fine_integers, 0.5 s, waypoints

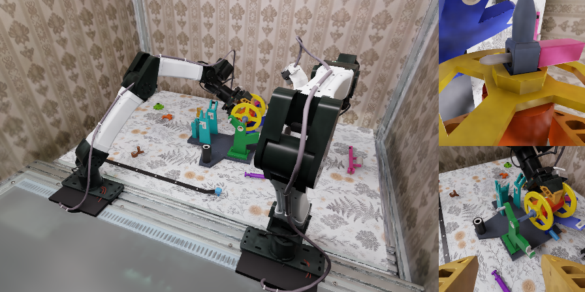R 263 -205 273, 42 79 -45, 89 -46 1, 53. L 461 -65 134, -1 -87 -50, 9 -50 86, 51. Camera -405 -304 598, 76 31 -58, 38 -92 0
26310,-20454,27295,-19574,-11958,-12169,5287,46092,-6484,13382,20919,949,-627,5142

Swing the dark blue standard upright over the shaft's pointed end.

26315,-20430,27313,-19570,-11958,-12166,5360,43990,-6986,14103,20793,550,-764,4054
